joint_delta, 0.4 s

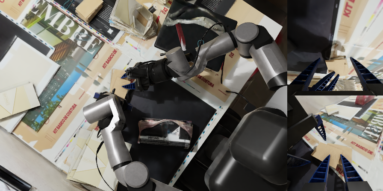R joints -59 -47 66 -92 138 -28 124, 520 -2 50, 57 56 -60, 66 -75 -7, 34. L joints -88 34 -84 -48 -73 -66 137, 506 81 43, 5 -20 -98, 97 25 -1, 102. Camera 354 109 1352, 5 -8 -100, -82 -57 1

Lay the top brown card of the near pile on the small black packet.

R500500500500500500500501 L500511495472492511473454
